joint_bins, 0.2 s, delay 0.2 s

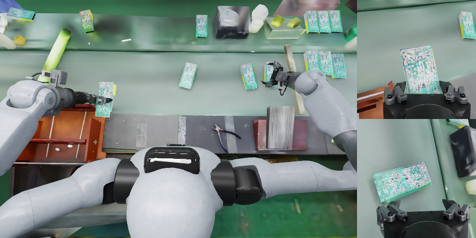R joints -94 -13 42 90 26 1 -34, 549 -489 85, 61 18 -77, 79 -17 59, 89. L joints 39 51 1 -125 -120 42 21, 333 329 221, 34 -29 -89, -28 -94 20, 71. Camera 59 -9 934, 25 0 -97, 1 -100 0

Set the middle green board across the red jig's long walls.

128 123 126 127 109 148 129 255 126 130 138 134 142 128 142 155
